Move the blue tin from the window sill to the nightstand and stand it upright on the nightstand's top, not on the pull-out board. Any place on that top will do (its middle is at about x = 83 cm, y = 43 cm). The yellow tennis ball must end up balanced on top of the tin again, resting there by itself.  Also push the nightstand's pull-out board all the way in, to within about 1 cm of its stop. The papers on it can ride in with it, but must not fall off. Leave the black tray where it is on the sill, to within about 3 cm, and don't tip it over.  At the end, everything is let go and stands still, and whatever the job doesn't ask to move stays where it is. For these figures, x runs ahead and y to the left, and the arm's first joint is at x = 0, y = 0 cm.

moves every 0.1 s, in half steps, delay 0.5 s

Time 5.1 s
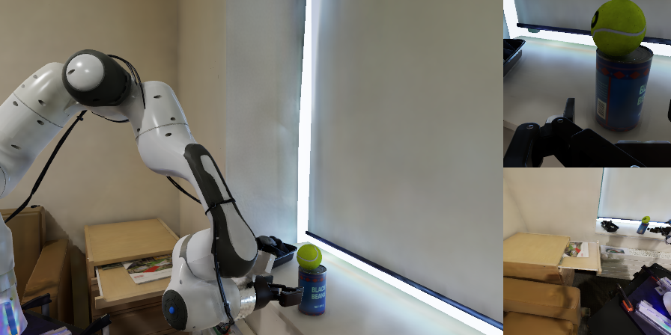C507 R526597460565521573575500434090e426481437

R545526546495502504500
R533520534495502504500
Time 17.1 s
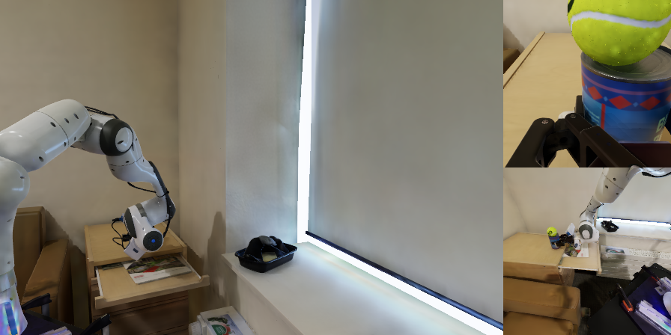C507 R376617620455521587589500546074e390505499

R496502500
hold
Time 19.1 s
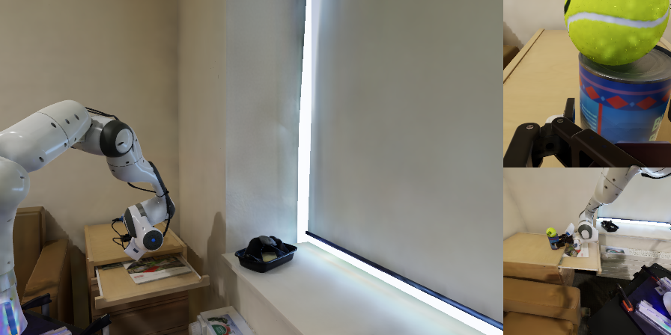C507 R376618620455523586589500546090e390505499

R536486393503498502500
R536488393
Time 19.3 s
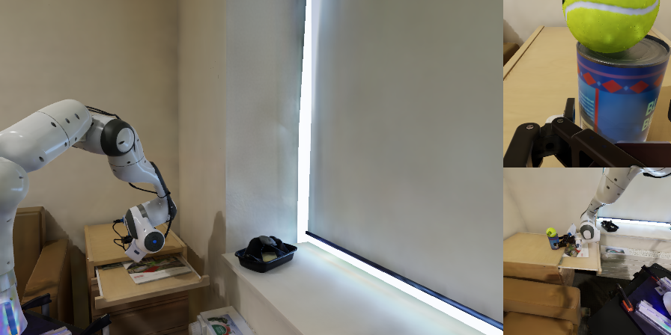C507 R378619616455523586589501546090e392504498

R537488396
R537490396503500502500
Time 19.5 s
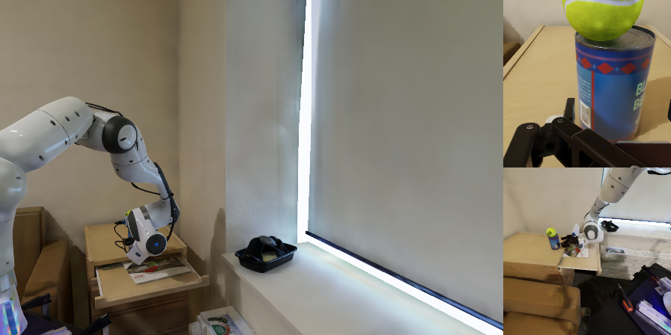C507 R382619611455523586589502545090e394502496

R536490398
R537490401503500502500
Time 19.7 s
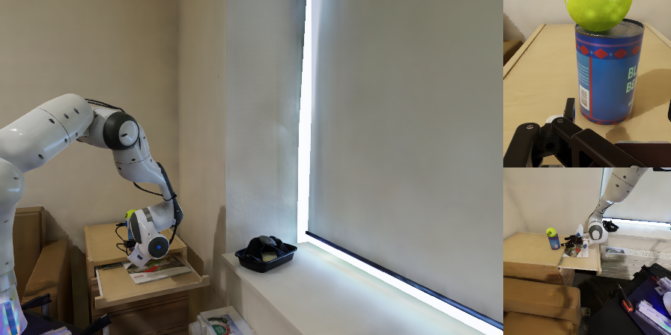C507 R385619604455523586589503545090e397500494

R537490401504500505500
R539490400504500505500
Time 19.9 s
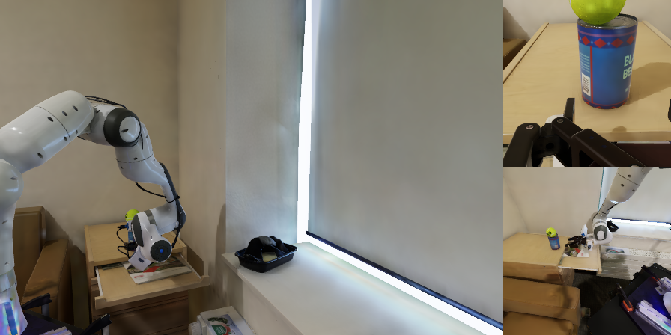C507 R388619597455522586589504546090e399498491

R540492403504502505500
R542494404504502505500
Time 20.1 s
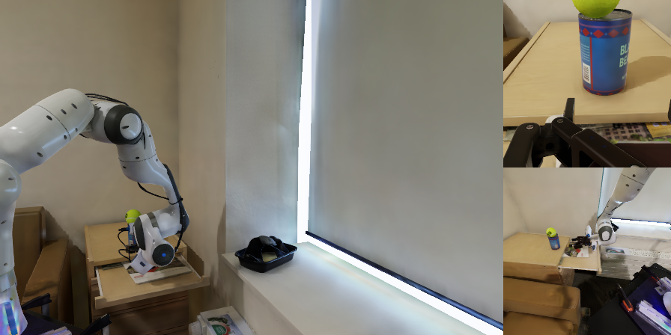C507 R392620591454522586589505546090e402496489

R541494405504502505500
R540496407504500505500
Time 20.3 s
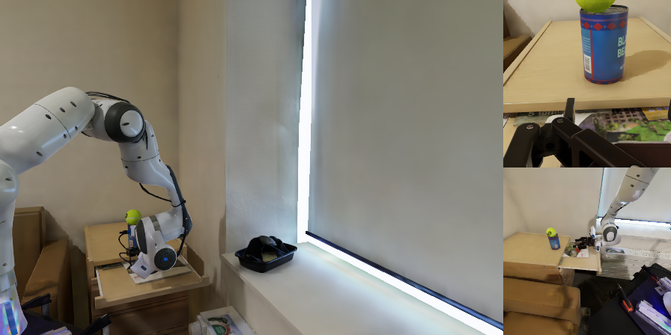C507 R395620582454521586589506546090e405495486

R541496405504500505500
R543498407504502505500
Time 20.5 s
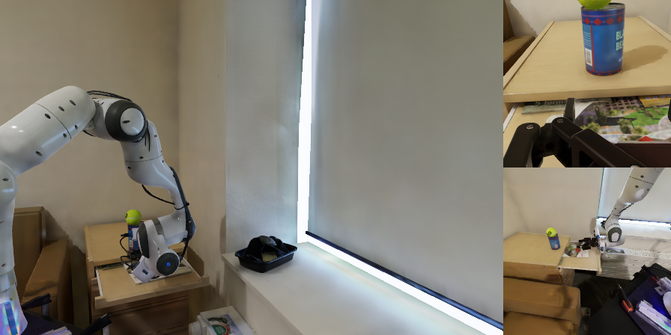C507 R398620577454520586589508546090e407495485

R541500408504502505500
R540504410503502507500
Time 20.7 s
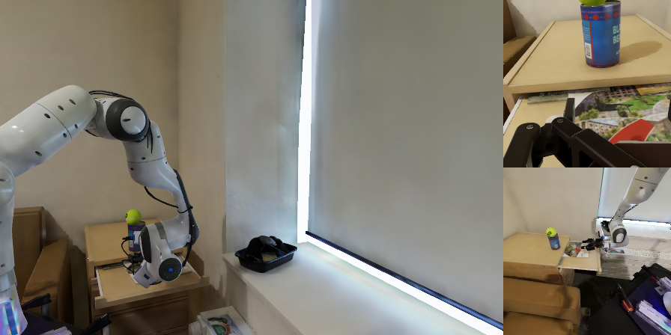C507 R401621570454520586589509545090e409494482

R540508410503502507500
R541514413504502509500
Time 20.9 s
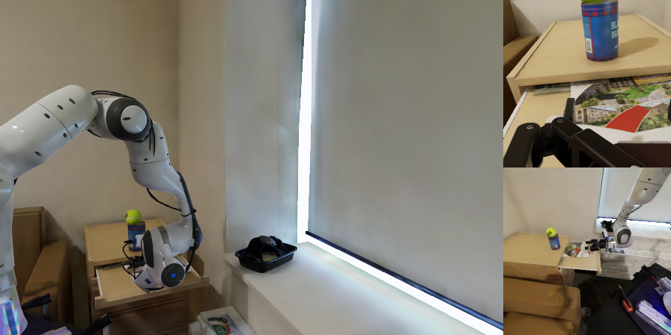C507 R404621564453519586588511546090e411494480

R541522413503502511500
R542532415500502512500
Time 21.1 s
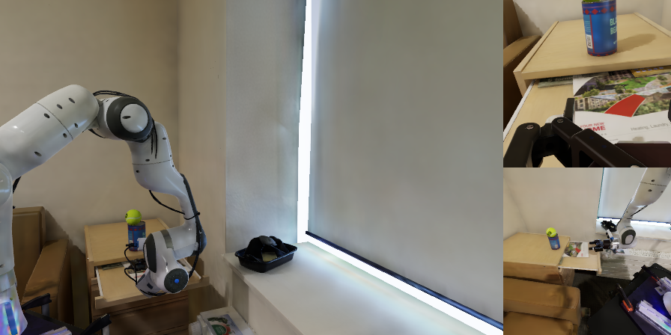C507 R408622557453518586588512546090e414494478

R541538420500502512500
R538556437501502510500
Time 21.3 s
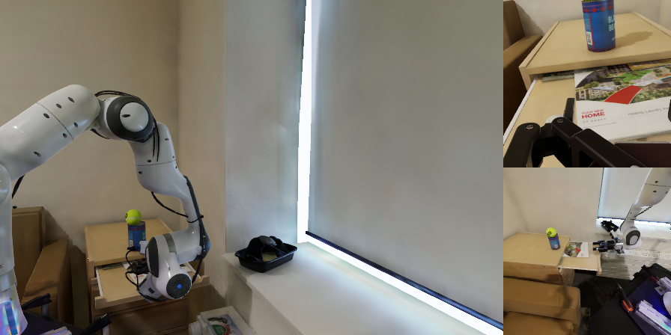C507 R411622550453518586588513545090e416494475

R532574451501500510500
R526584464500500507500
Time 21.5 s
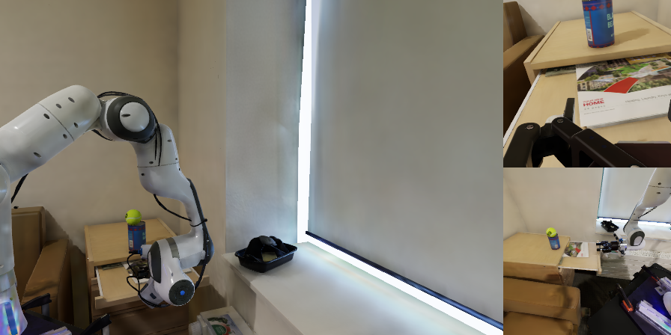C507 R414623544453517586588515545090e418495473

R513584487501498505500
R504578505
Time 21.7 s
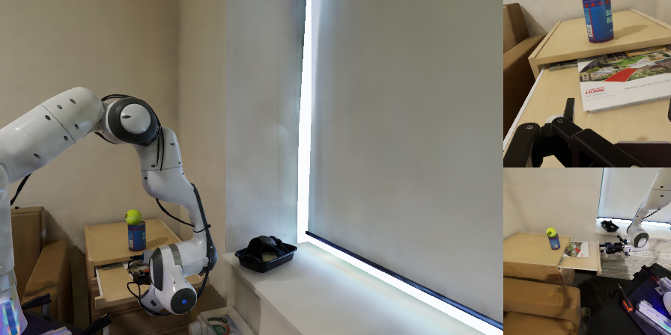C507 R416625537453516587588518545090e421497471

R493554526
R487536541
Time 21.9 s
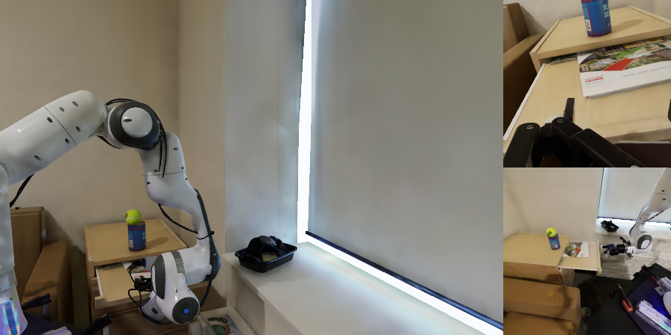C507 R420629531453516587588520544090e424502469

R485520547
R485514547
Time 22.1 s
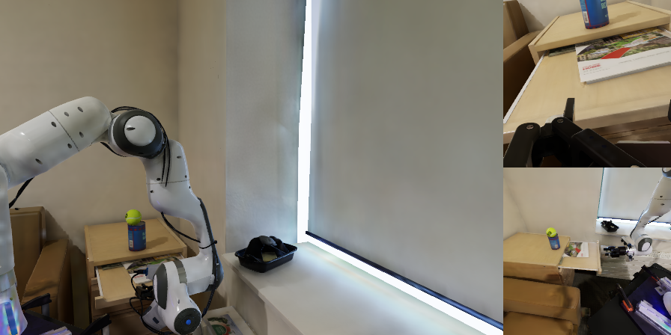C507 R421634529453516587588522543090e426506469

R488514547
R488516544
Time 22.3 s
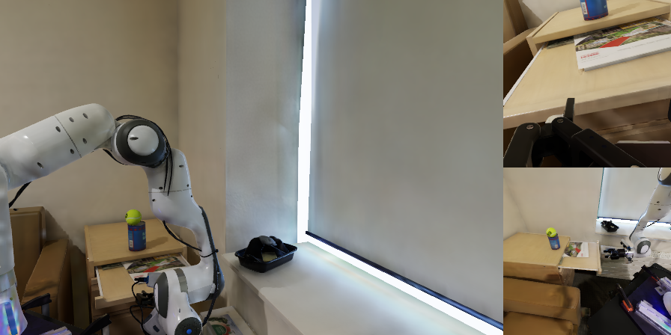C507 R420639529453516587587523544090e427511469

R480518560
R471518576
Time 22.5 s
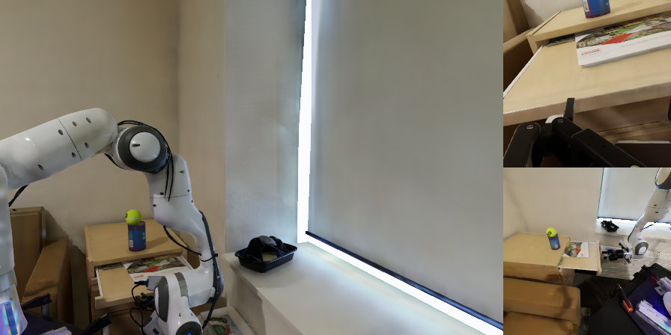C507 R419641531451514586586523545090e427513470

R464518586
R456518595
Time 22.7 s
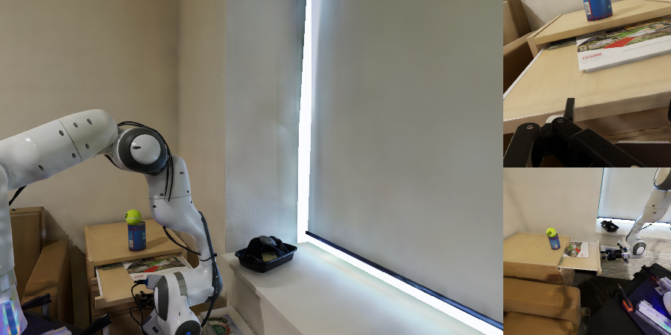C507 R417640534451513586586522546090e427514471

R454518599
R454518599
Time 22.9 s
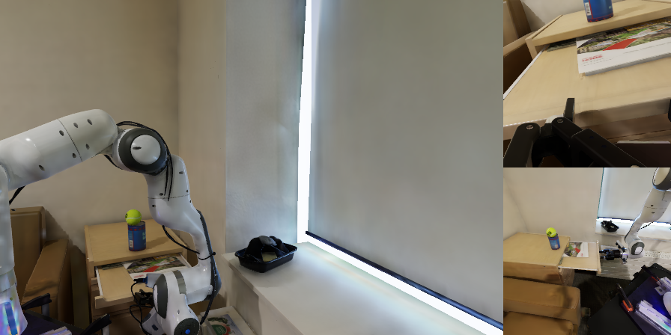C507 R416640537451513586586522546090e426514472

R455518597
R455518597
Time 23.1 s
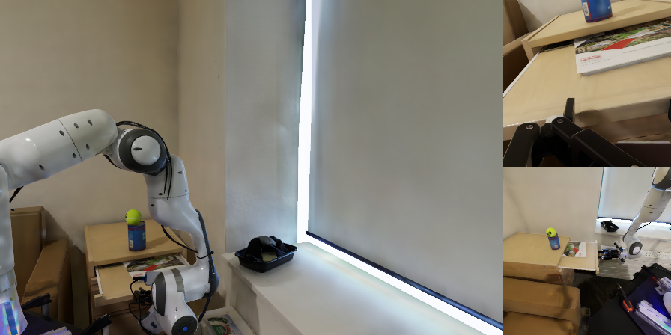C507 R414641541452513586586522545090e425514473

R456518595
R458518596
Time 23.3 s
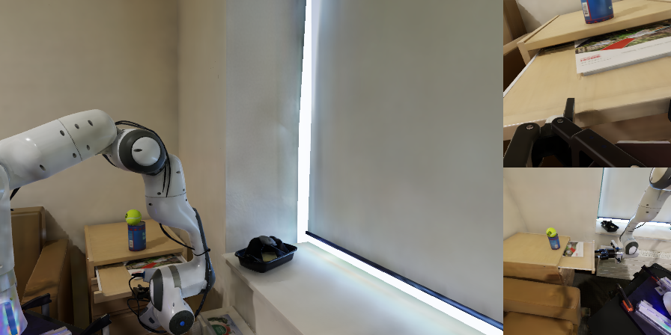C507 R410641549451514586586522545090e422514477

R457518598
R457518598
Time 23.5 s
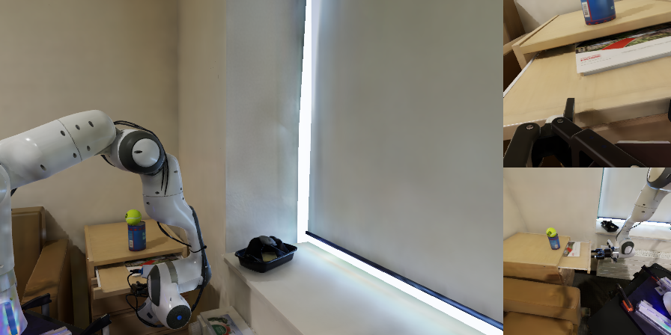C507 R407641554451514586586522545090e421515479

R457520598
R454520599
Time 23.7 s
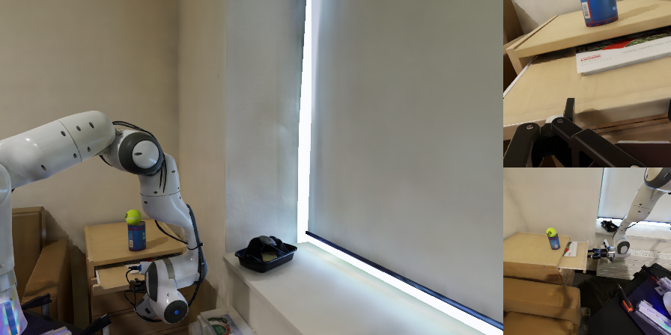C507 R404641561451514586586522545090e419515481

R456520595
R470520573
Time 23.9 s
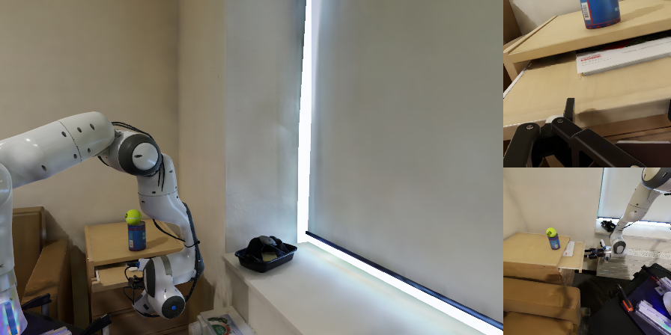C507 R400641567451514586586522545090e417516484

R473520563
R479520555
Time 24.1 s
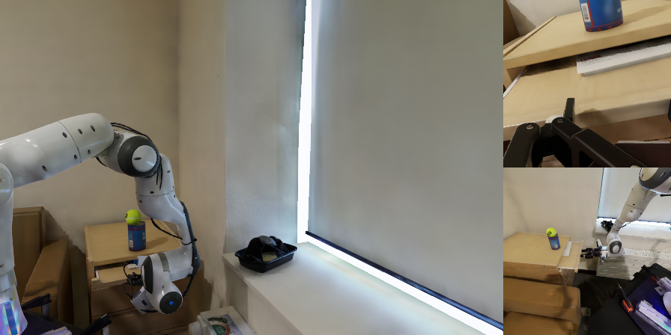C507 R396641575451514586586522546090e414517486

R482520552
R483520548
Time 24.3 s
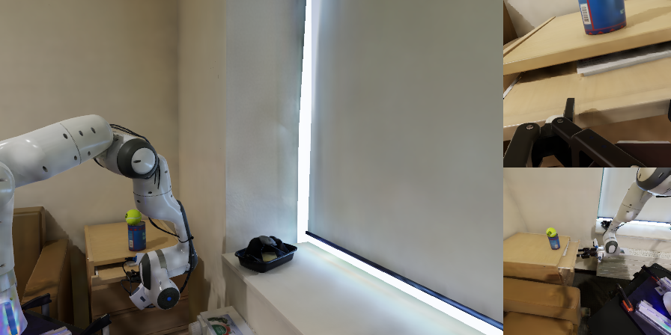C507 R394642580451514586586522546090e412518488

R489520538
R489520533
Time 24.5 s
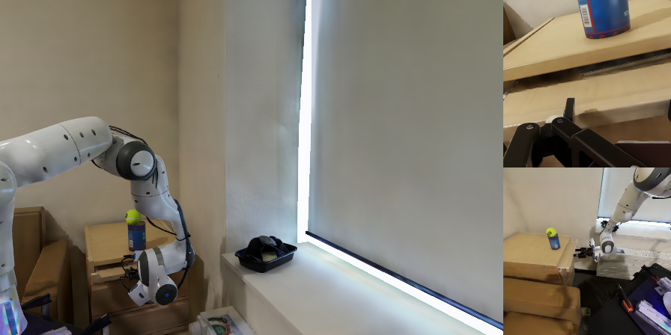C507 R391642585451514586586522546090e410520490

R490520532
R491520530
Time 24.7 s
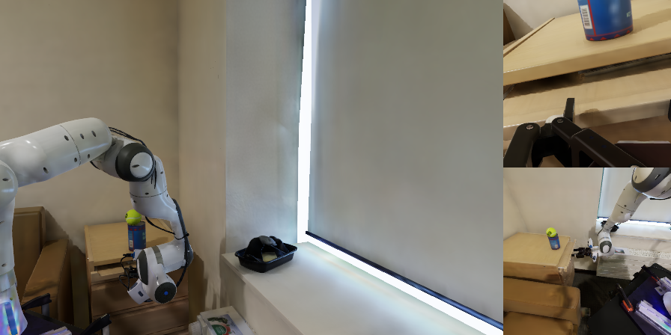C507 R389642588451514586586522546090e409521491

R489518530
R489518530
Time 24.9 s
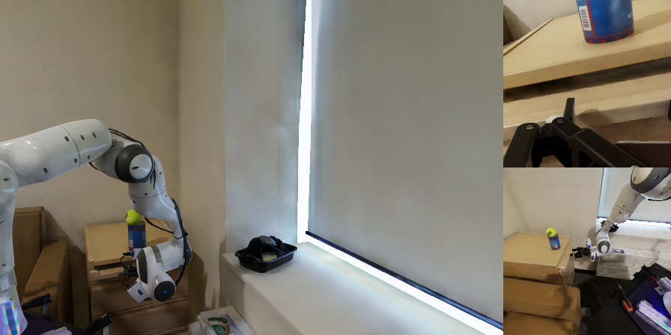C507 R388642592451514586586522546090e408522492

R487518529
R489518526
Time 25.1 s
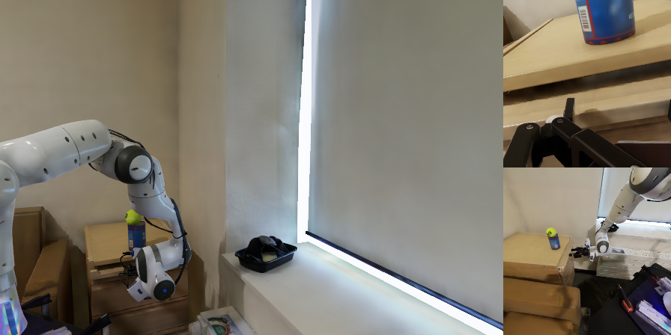C507 R387642593451514586586522546090e407522492

R492518521
R494518517
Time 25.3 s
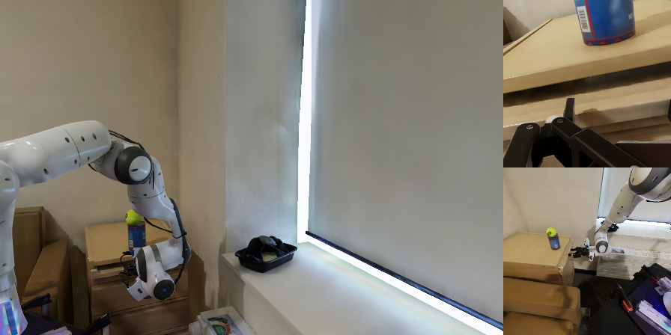C507 R387642594451514586586522546090e407523493

R496518514
R497518512
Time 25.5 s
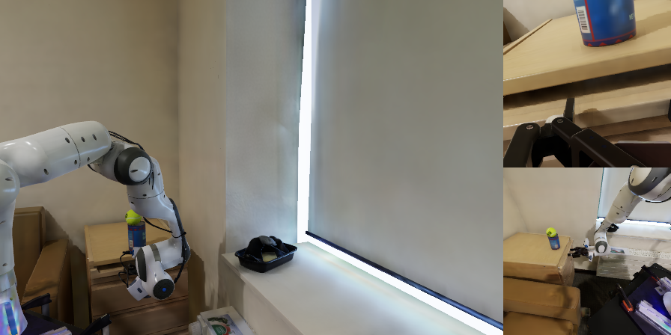C507 R386642595451514586586522546090e406523493

R496518511
R496518511
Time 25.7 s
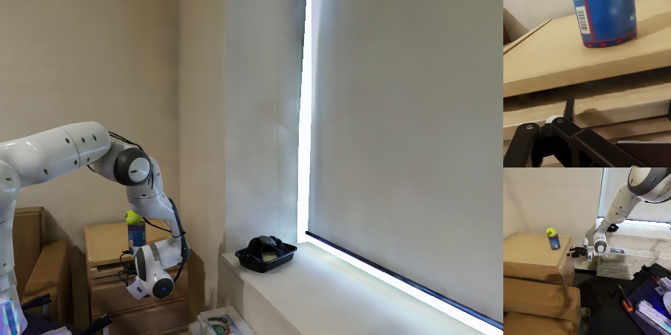C507 R386642596451514586586522546090e406523494

R495516509
R494512506
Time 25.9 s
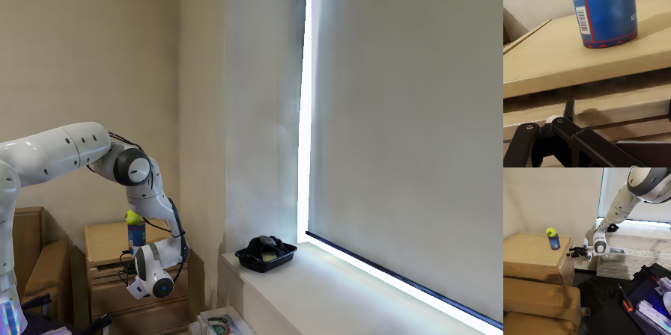C507 R386642597451514586586522546090e406524494

R494506506
R495502504
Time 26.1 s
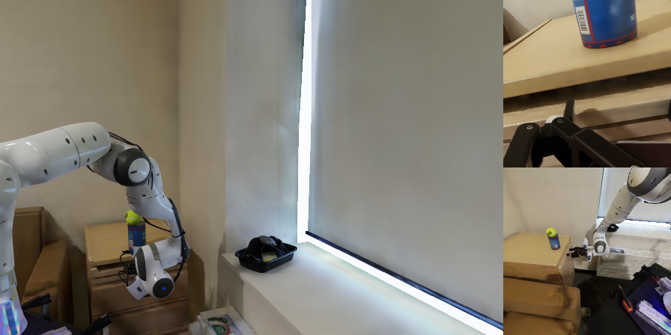C507 R386642597451514586586522546090e406524494

R495498504
R493498503
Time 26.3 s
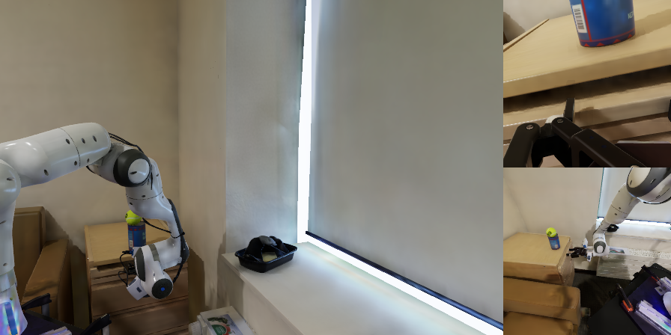C507 R386643598452514587587523544090e405524494

R493498503
R493496503
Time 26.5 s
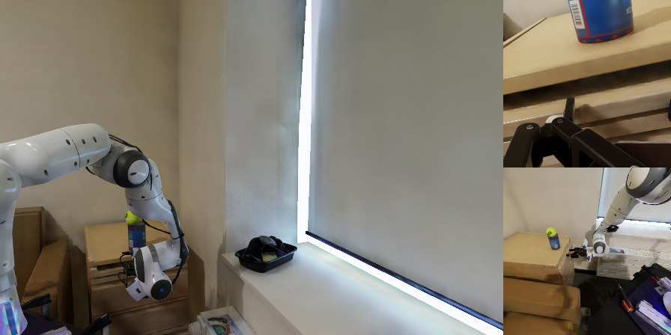C507 R386644598453514587587523544090e405525494

R493496503
R493496503
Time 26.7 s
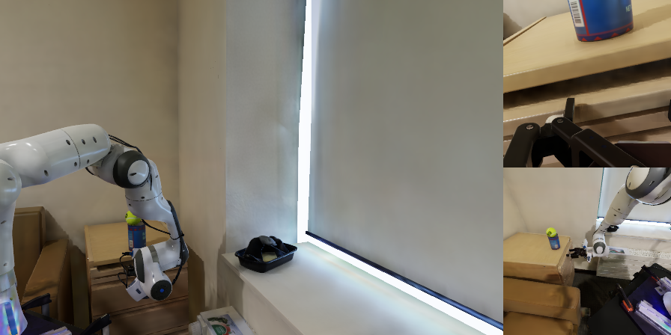C507 R386645598453515587587523544090e405525495

R493496503
R493496503
R498492496
R502488489
R511470474
R520454456
R529430440
R537412424
R537406420
R534406417
R519426430
R507446441
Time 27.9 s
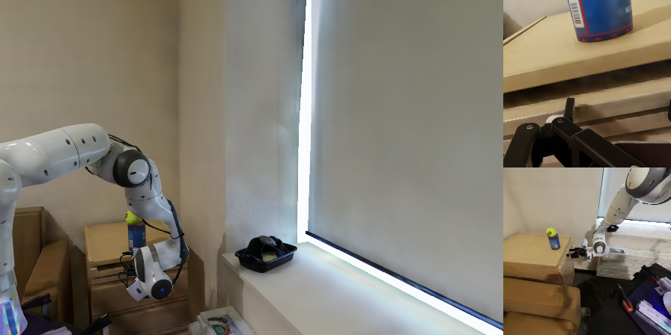C507 R387643597452515587587522544090e405523494

R499464451
R495474457
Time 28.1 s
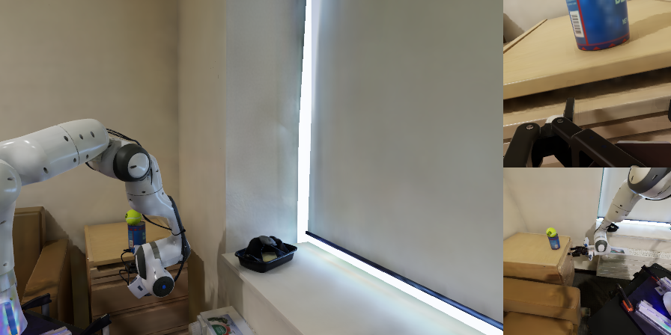C507 R389640595453515587587522544090e405520494

R498478461
R502482466
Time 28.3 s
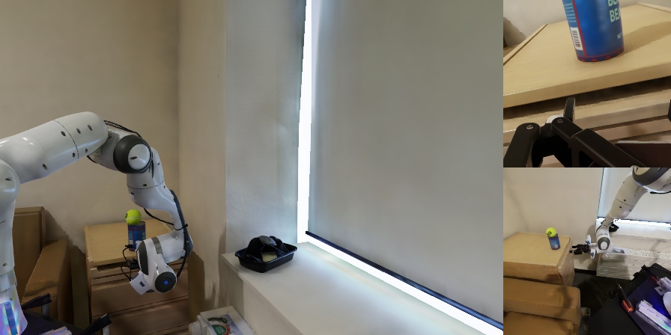C507 R392635592453515587588522543090e407515492

R504488474
R501494482
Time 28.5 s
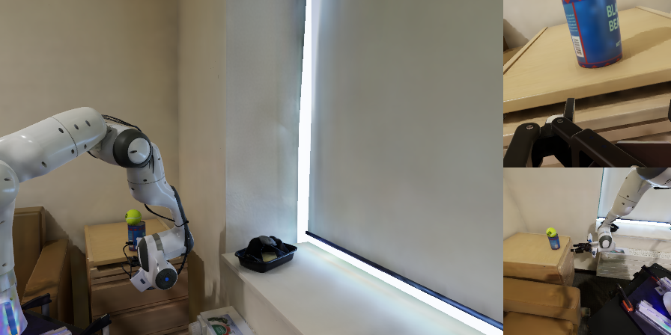C507 R392632591453515587588522543090e407511491

R497498493
R495502501
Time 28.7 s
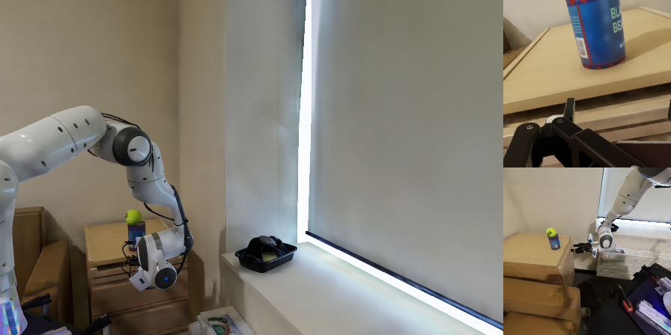C507 R392631589453515587587522544090e407510490

R494504506
R496504507
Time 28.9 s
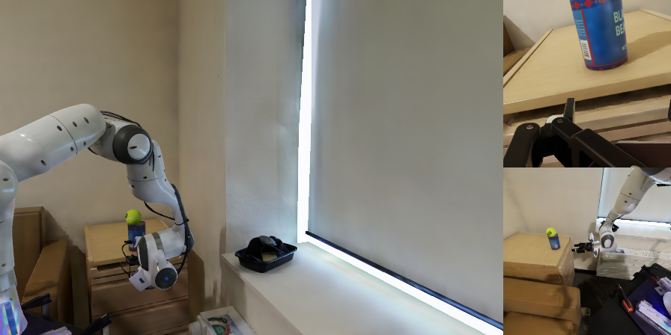C507 R392630587452514587587522544090e408509489

R496504507
R497504505
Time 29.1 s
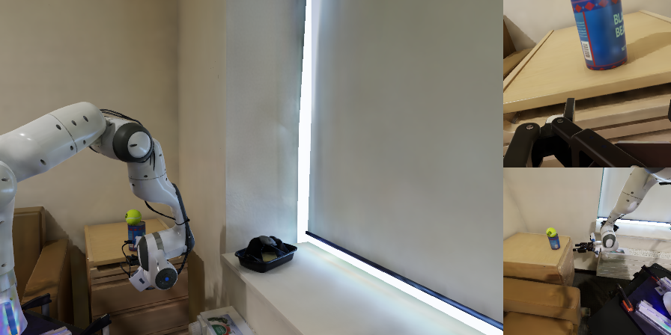C507 R393629585452514587587522544090e409508488

R500506504
R500506504
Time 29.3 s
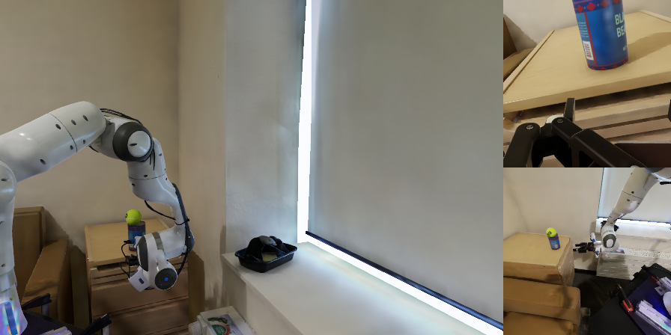C507 R393629585452514587587522544090e409507488

R502506504
R502506504
